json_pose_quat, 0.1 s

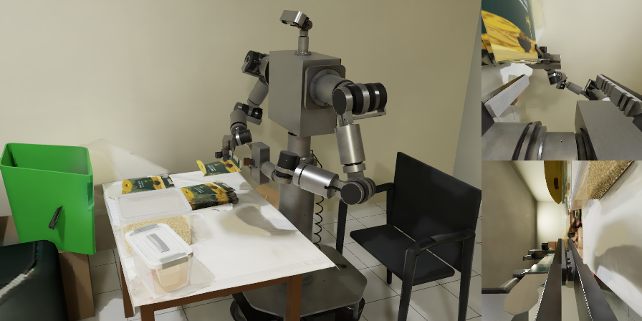R 308 -89 202, 42 91 -1, -1 -1 -100, 2. L 263 66 280, 8 -100 0, 1 0 100, 78. Camera 905 1739 908, -32 -88 -34, -94 34 0
{"right": {"position": [0.308, -0.089, 0.202], "rotation": [0.688, -0.692, 0.155, -0.152], "gripper": 0.002}, "left": {"position": [0.263, 0.066, 0.280], "rotation": [0.705, 0.708, 0.031, 0.023], "gripper": 0.078}}

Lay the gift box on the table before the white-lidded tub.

{"right": {"gripper": 0.000}, "left": {"position": [0.272, 0.067, 0.268], "rotation": [0.696, 0.717, 0.029, 0.025]}}
